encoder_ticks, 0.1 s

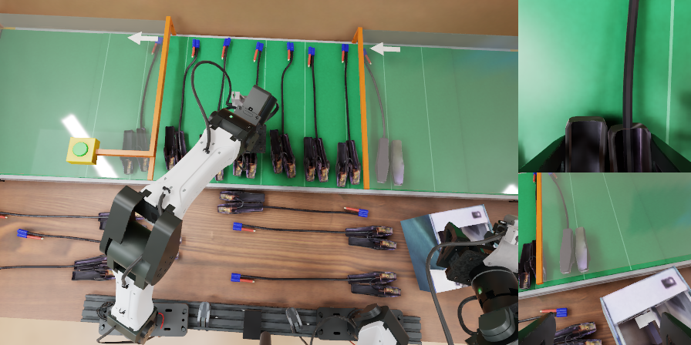R joints -56 47 61 -62 -32 -31, 193 -370 281, 75 -16 -64, -21 -98 0, 67. L joints -30 125 97 -47 -8 -28, 432 30 64, 30 -2 -95, 0 -100 2, 49. Camera 145 3 858, 25 -1 -97, 3 -100 2
1415,2587,2740,1340,1686,1691,67,1706,3467,3156,1513,1954,1725,49

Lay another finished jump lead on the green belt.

1415,2587,2740,1340,1686,1691,67,1709,3472,3154,1515,1932,1711,30
